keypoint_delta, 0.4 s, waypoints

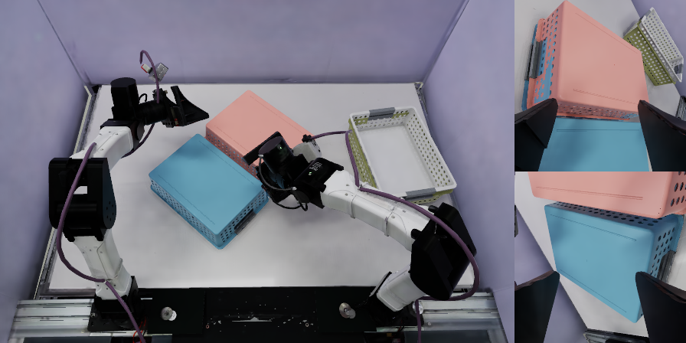R 5 786 463, -27 70 66, 55 67 -49, 84. L -159 777 640, 81 23 54, 53 -68 -51, 85. Camera 963, 1 86 51, 100 -1 0

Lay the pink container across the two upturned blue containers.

R507500503563493527564477525 L530496556502529494492526486
